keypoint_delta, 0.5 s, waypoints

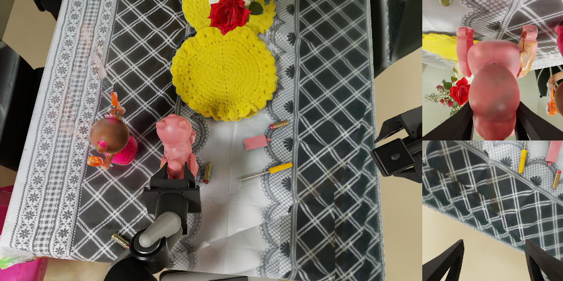R 342 543 138, -16 99 -7, -41 0 91, 61. L -34 671 139, 2 54 84, -100 8 -3, 36. Base. Camera 804, 5 96 28, 100 -5 0

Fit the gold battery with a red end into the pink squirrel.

R500500500502500496498500504 L495525501525487506453497504 B500500500
